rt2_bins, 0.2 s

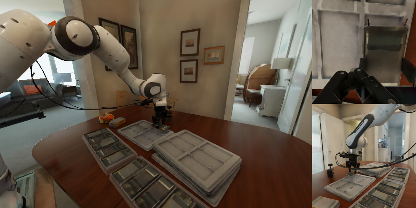R 718 69 52, 6 2 -100, 98 16 6, 61. Camera 181 -494 438, 64 72 -29, 74 -67 -2

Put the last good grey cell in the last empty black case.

0 105 92 134 128 129 154 128
